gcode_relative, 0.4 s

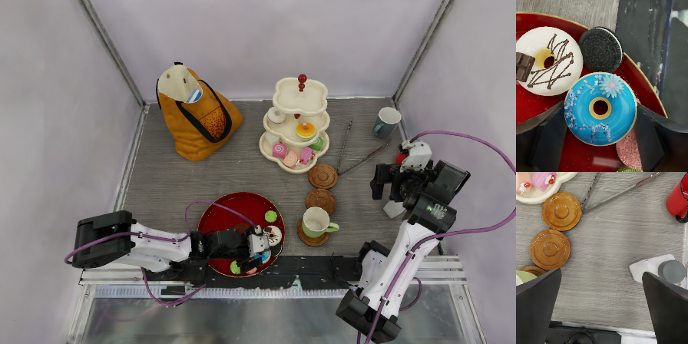R 188 -341 254, 81 7 -58, 9 -100 0, 86. L 50 28 25, 13 -81 -57, -99 -15 0, 66. Camera -185 -6 963, 50 4 -86, 1 -100 -4

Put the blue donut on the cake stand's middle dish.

T1 G91 G1 X0.0 Y0.0 Z0.0 A0.0 B0.0 C0.0 S86.4
T2 G91 G1 X-0.6 Y0.3 Z-1.0 A0.0 B0.1 C0.1 S55.9
